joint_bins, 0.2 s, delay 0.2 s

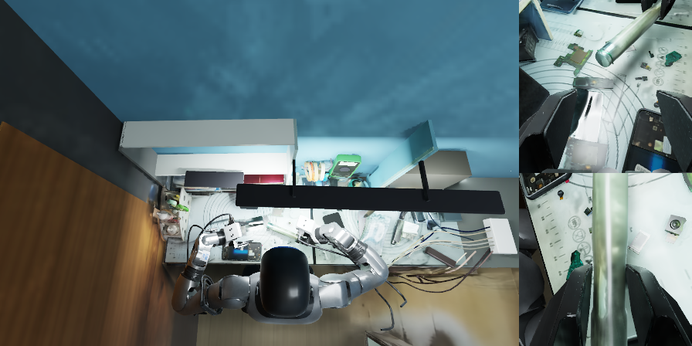R joints -29 -58 23 -35 54 66 33, 173 -75 65, -3 62 -78, 88 -35 -32, 23. L joints 14 62 18 -37 -36 25 -56, 183 115 116, 25 -82 -51, -96 -29 0, 58. Camera 54 54 1105, 35 2 -94, 2 -100 -2

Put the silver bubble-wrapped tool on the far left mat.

108 135 147 138 115 120 146 20 105 124 107 139 134 122 118 144
